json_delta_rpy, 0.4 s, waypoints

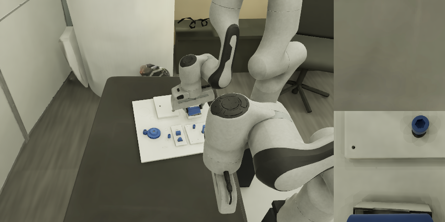R 302 -289 60, -16 -3 -99, 98 15 -16, 57. L 318 245 304, -6 3 -100, -1 -100 -3, 77. Camera 469 584 919, -3 -71 -71, -100 4 0

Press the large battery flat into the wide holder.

{"right": {"position": {"x": -4.9, "y": -3.8, "z": 0.5}, "rotation": {"roll": 1.2, "pitch": -4.4, "yaw": -0.5}, "grip": 0.60}}
